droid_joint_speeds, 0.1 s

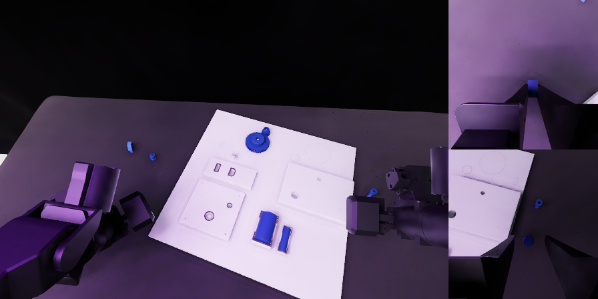R joints -2 86 53 -29 0 0, 350 -262 70, 46 -2 -89, -3 -100 0, 42. L joints -6 83 43 -29 -18 -38, 303 270 41, 38 27 -89, 58 -82 0, 10. Camera 153 27 540, 58 4 -82, 6 -100 0

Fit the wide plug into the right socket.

[0.00, 0.00, 0.00, 0.00, 0.00, 0.00, 0.50, -0.07, 0.10, 0.14, -0.03, 0.04, 0.05, 0.93]
